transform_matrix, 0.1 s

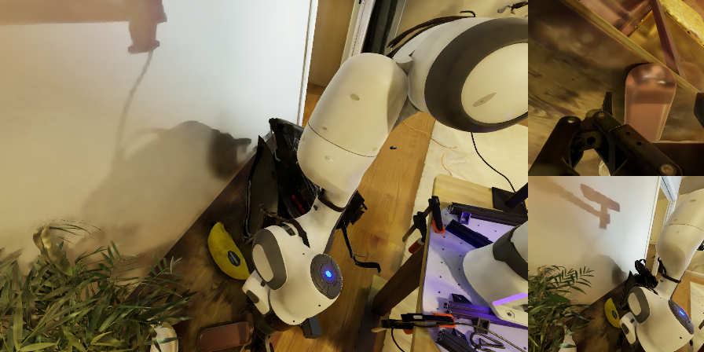R 466 337 46, 35 27 -90, -60 80 1, 74. Camera 369 430 782, 31 -58 -76, -88 -47 0
matrix: -0.721 -0.601 0.345 0.466 -0.536 0.799 0.271 0.337 -0.439 0.010 -0.899 0.046; gripper: 0.074

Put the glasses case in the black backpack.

matrix: -0.699 -0.628 0.342 0.470 -0.564 0.779 0.275 0.341 -0.439 -0.001 -0.899 0.032; gripper: 0.075
